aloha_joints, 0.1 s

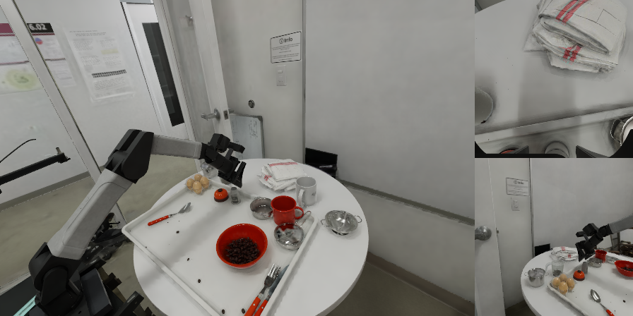R joints 7 148 118 -19 6 9, 607 63 92, 65 -2 -76, -6 -100 -3, 57. Camera 135 -518 575, 59 68 -44, 69 -70 -15
[0.119, 2.585, 2.054, -0.334, 0.096, 0.151, 0.77]

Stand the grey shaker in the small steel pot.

[0.115, 2.630, 2.062, -0.370, 0.090, 0.136, 0.77]
